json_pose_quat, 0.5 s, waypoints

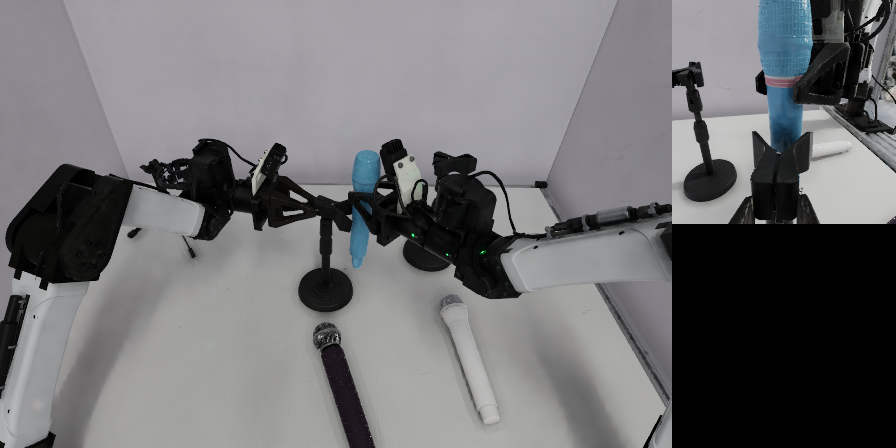R 387 -39 260, 72 69 -4, -69 72 1, 38. L 412 49 211, -23 -97 0, -97 23 2, 27. Camera -182 8 680, 76 0 -65, 0 -100 1
{"right": {"position": [0.387, -0.039, 0.260], "rotation": [0.640, -0.268, 0.671, 0.261], "gripper": 0.038}, "left": {"position": [0.412, 0.049, 0.211], "rotation": [0.559, 0.444, -0.550, 0.434], "gripper": 0.027}}

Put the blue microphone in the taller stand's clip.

{"right": {"position": [0.394, -0.025, 0.257], "rotation": [0.638, -0.268, 0.674, 0.259], "gripper": 0.000}, "left": {"position": [0.412, 0.049, 0.212], "gripper": 0.000}}
